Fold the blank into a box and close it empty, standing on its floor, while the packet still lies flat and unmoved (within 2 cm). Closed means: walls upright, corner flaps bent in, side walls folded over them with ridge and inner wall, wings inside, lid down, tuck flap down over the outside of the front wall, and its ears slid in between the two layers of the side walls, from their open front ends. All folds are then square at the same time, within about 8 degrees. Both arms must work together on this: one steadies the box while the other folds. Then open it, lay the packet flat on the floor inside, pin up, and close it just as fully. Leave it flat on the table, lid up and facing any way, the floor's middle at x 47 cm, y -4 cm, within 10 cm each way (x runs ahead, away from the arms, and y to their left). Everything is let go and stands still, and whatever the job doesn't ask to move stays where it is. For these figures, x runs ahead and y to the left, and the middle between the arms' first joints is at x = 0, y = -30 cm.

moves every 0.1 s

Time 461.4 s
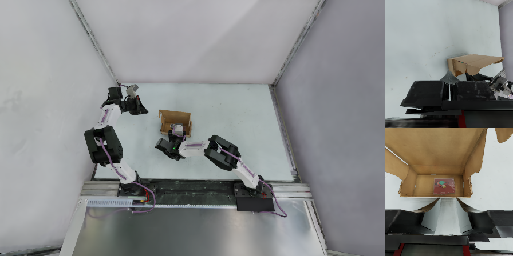C560 R479734383515536592599501483045 L434708409555561558583451473000

L507506490495502498500
L504504494497501499500
L502502498
hold
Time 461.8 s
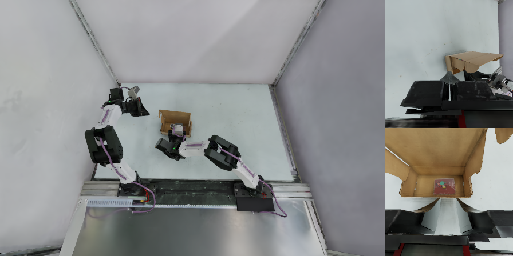C560 R479734383515536592599501483045 L436710406557562554581448473000

hold
hold
L499499502
L499499502
R499498499 L499499502
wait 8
L510500492476502496500
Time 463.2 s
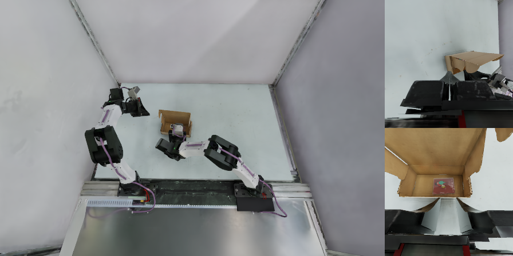C560 R480735383516536592599501483045 L436710406557562553581448474000

L522501482452505492500
R501499500 L526498511450507491500
R502499500 L526503530454507492500
R501498499500501499500 L533520521465506495500
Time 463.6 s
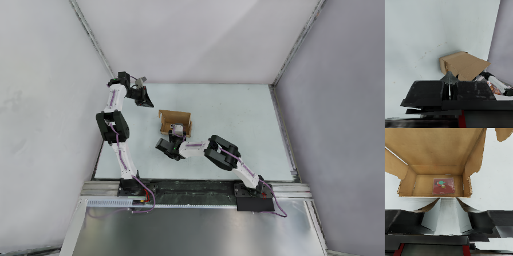C560 R480735383516536592599500483045 L443708421564571529577438483000

R500496497 L542530506473506496500
R498493497 L551540491478506497500
R494490499501501502500 L555539503485505498500
R493489500501501503500 L569551499488505501500
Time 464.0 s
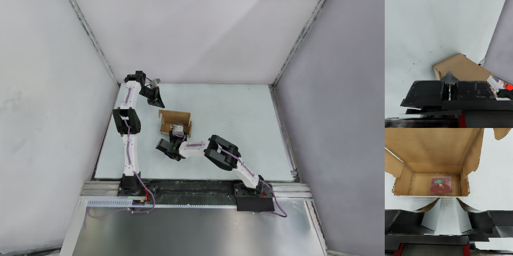C560 R481735383517537591598497483045 L456717423567573513575435486000

R492489501502501504500 L583564485486505503500
R493491500502501503500 L571559470484505504500
R494492500502500503500 L554545471487505504500
R493492500502500503500 L522525483492502503500
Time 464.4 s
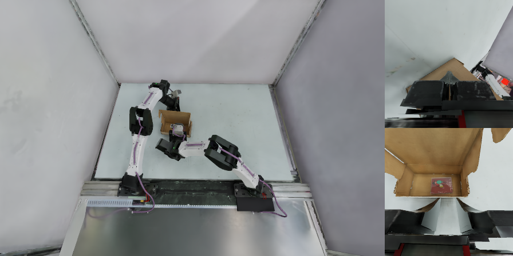C560 R481735383518537591598498482045 L484734414566575495574434485000

R493492500502500503500 L499518490492499503500
R493492500502500503500 L488516493492497503500
R494494501501500503500 L488515494492497503500
R497496501 L488515494492497503500
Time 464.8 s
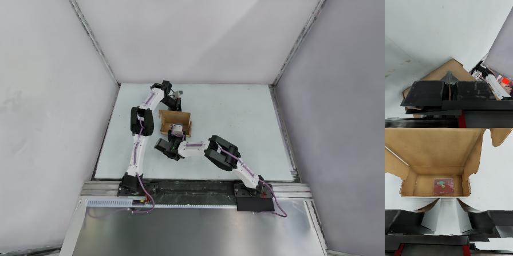C560 R479733383517536592598500482045 L485734413566575495574434484000

L489514494493497503500
L489514494493497503500
L489514494493497503500
L490512496494497503500
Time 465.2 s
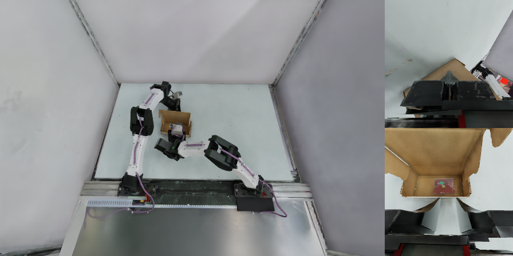C560 R479733383517536592598500482045 L483736413565576494574435487000

L493509496495498502500
L497506495496499502500
L500502496
L501499497
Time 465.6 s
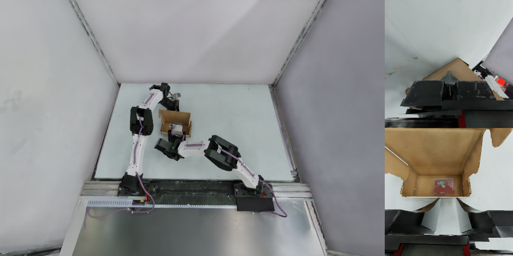C560 R479733383517536592598500482045 L482738412564577492576436491000

L502499499
L502499500
L502499501
L501499501
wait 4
R499501502
R499500505
R499500506
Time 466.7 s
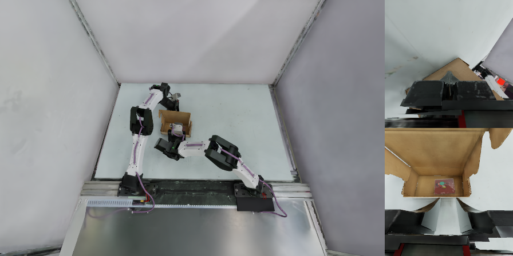C560 R479732383516536592598501482045 L482738412564577492576436491000

R499500507
R501501509
R502503509
R503503509
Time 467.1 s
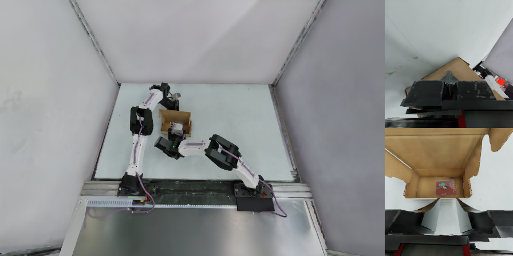C560 R479732384516535592598502482045 L482738412564577492576436491000

R502504506
R502504504
R502504502
R502505502
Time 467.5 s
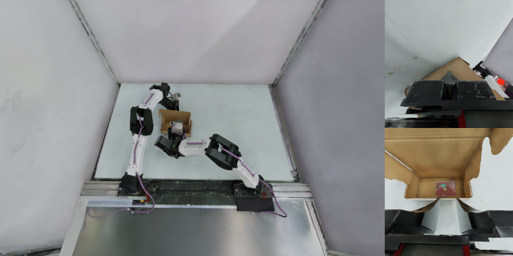C560 R479731385516535592598503482045 L482738412564577492576436491000

R502505501
R502505501
R502505501
R502505501
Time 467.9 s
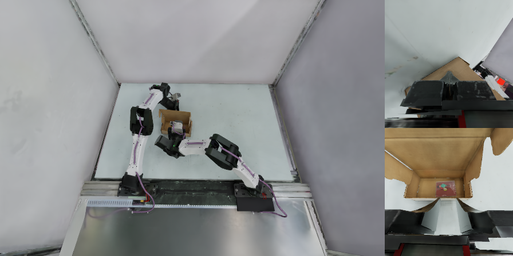C560 R479731386516535592598502482045 L482738412564577492576436491000

R502504501
R502504500
R502504499
R502503499
R502503499
R501503499
R502503499
R502503499
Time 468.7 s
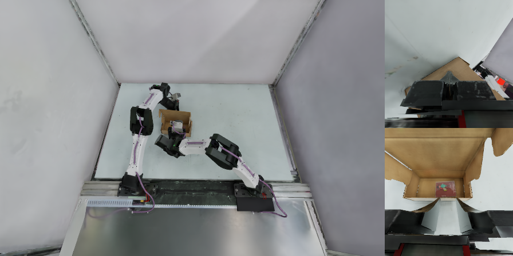C560 R479732386516536592598501483045 L482738412564577492576436491000

R501503499
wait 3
R500501501
R500501502
R500501502
R500501502
R500501502
R500501502
R500501502
R500501502
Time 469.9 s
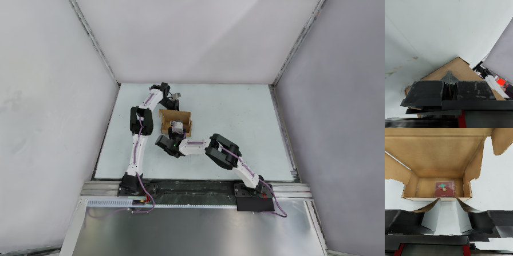C560 R479732386516536592598501483045 L482738412564577492576436491000

hold
hold
hold
hold
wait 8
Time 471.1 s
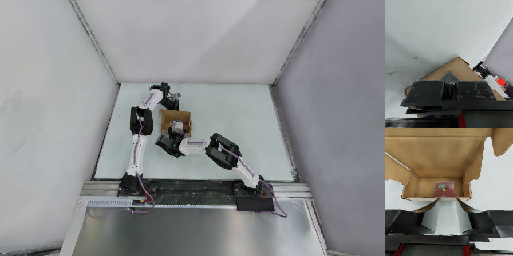C560 R479732386516536592598501483045 L482738412564577492576436491000

hold
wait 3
L501492499499500497500
L502485498498500495500
L499468496498500490500
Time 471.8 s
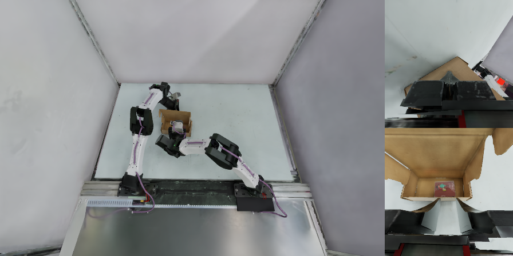C560 R479732386516536592598501483045 L482736412565576492575435491000

L496454493498501486500
L490451490499501484500
L486448489501501484500
L485452486502502484500
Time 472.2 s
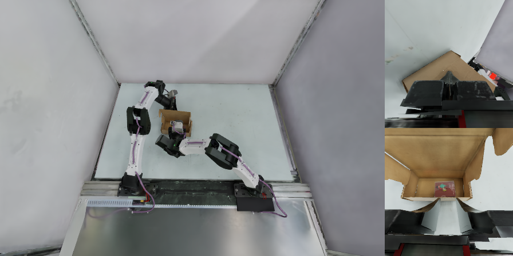C560 R479732386516536592598501483045 L479729412572569491569428494000

L485456482502503485500
L486466482502503486500
L486475483502503487500
L489484483502502489500
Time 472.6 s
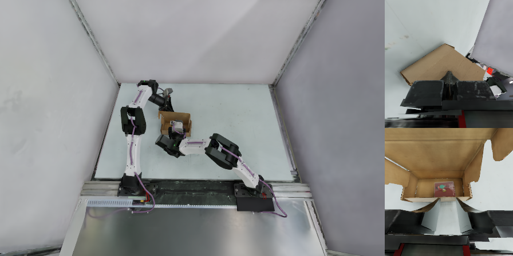C560 R479732387516536592598501483045 L474721408579560490560420494000

L493488483502501492500
L498487487503501494500
L501486491505501495500
L503486493505501495500
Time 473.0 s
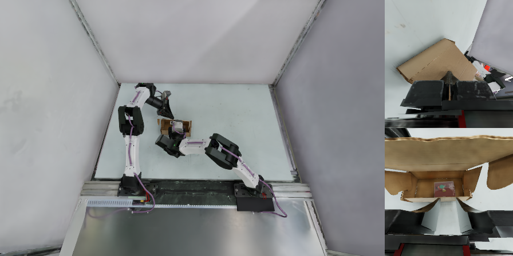C560 R479732387516536592598501483045 L472721404581558489558419496000

L503489490504501496500
L503490490503501496500
L504490489503501496500
L504489491503501496500
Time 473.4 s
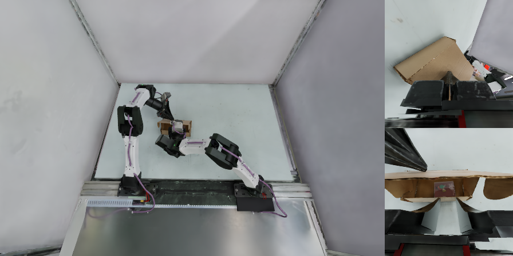C560 R479732387516536592598501483045 L472722402581558488558418497000

L503488494503501497500
L503487497504501497500
L502487497504500497500
L502487497504500496500
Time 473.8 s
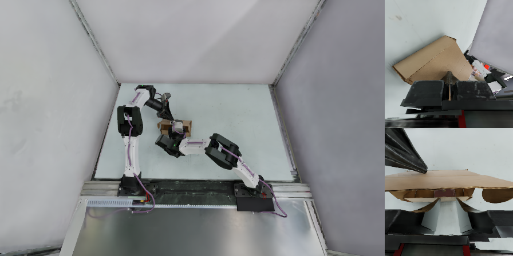C560 R479732387516536592598501483045 L472722402581558488558418497000

L502487497504500497500
L502487498503501497500
L502491500503501498500
L501497500
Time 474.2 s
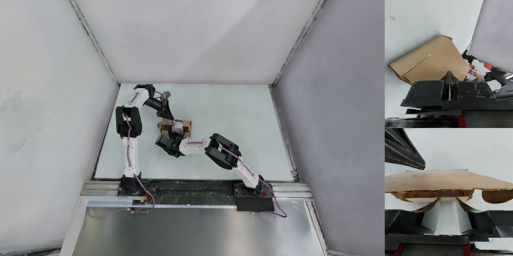C560 R479732387516536592598501483045 L472719401582556490556417494000

hold
hold
hold
R502501490500502500500
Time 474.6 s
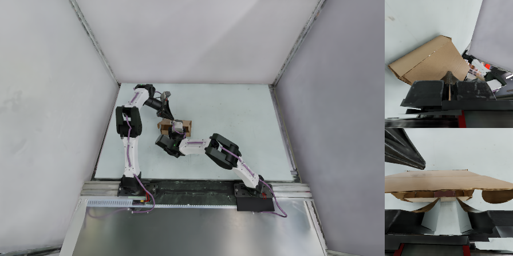C560 R479732387516536592598501483045 L472719401582556490555417493000

R504502480500503500500
R502502468500502502500
R499501460500500504500
R519495454496497507474
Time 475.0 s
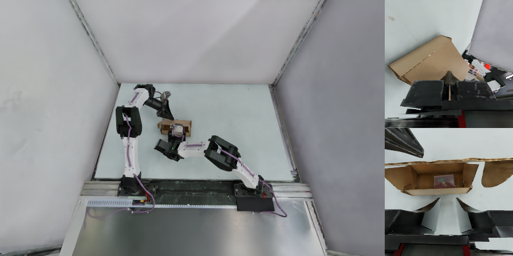C560 R479735379515538591598503483041 L472719401582556490555417493000

R545490452492495508474
R561480469485495512464 L500501502501499500500
R552467488482494520480 L500502504
R541469500478494524490 L500506501502499500500
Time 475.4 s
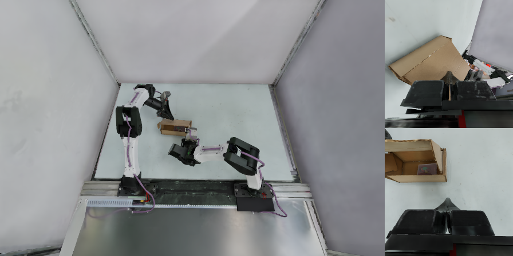C560 R497731370508551585599509485000 L472719401582556490555417493000

R544482500474491521500 L500510497
R528490508470487521500 L499514493
R511491518468483522500 L499514492
R503484542474488523500 L499514493
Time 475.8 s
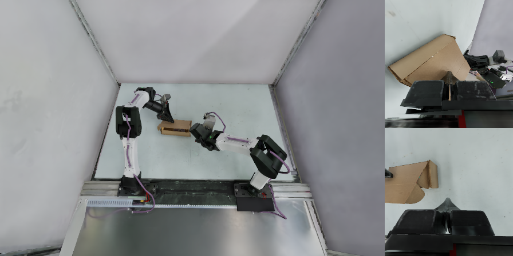C560 R510727377496569572596524483000 L472723399582556490555417493000

R502476558480493522500 L499514494
R495481540487494516500 L499514495
R492494513491492509500 L499515496500499500500
R490504488493491503500 L499513498
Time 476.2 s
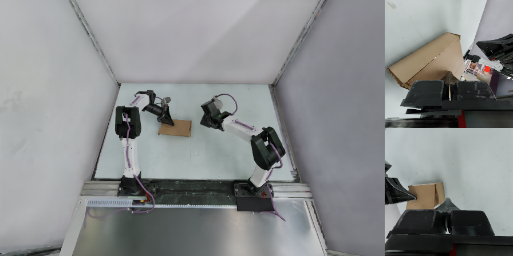C560 R513720396482576562589539478000 L472727397582556490555417493000

R488504483495491502500 L500512498
R491502488497494501500 L500513498
R493501491498495501500 L500514496498499500500
R495501493499497501500 L499510497
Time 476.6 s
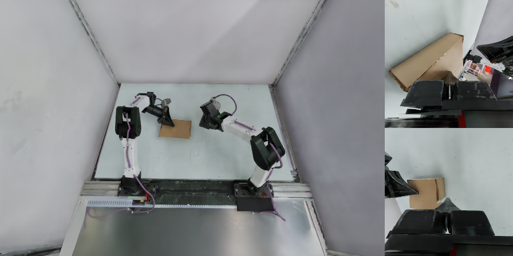C560 R511721393478578559590539481000 L472730396583556491555417492000

R497500495 L500508498
R499500498 L500506498
L500506498
L500506497497499500500
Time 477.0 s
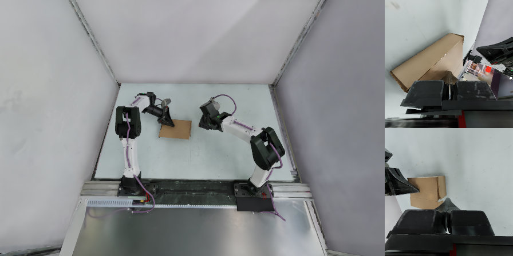C560 R510721392477578558590540482000 L472730397583556491555417492000

L500506497497499500500
L500505497497499500500
L500504498
R500497501 L500503499
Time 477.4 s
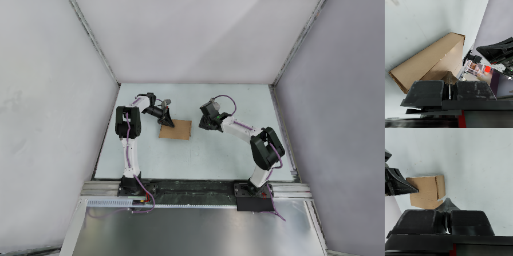C560 R510722392478579557590539482000 L472731396583555491555417493000

R500497501 L500503499
R500497502 L500503499
R500497502 L500502499
R500496502 L500502500
